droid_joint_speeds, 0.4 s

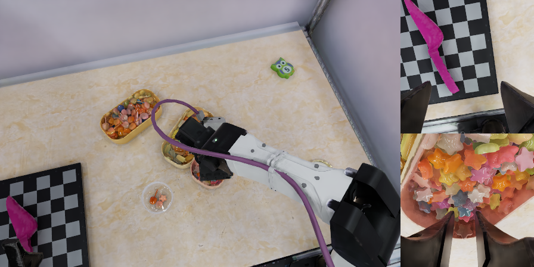R joints 37 112 83 -54 10 46, 296 -82 42, 18 -5 -98, -17 -99 2, 25. L joints 25 51 59 -64 21 27, 200 349 197, 62 -11 -78, -16 -99 1, 85. Camera 152 0 740, 36 -10 -93, -24 -97 1

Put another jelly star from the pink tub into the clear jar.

[0.00, 0.02, -0.05, 0.06, 0.00, 0.00, 0.70, 0.00, 0.00, 0.00, 0.00, 0.00, 0.00, 0.00]
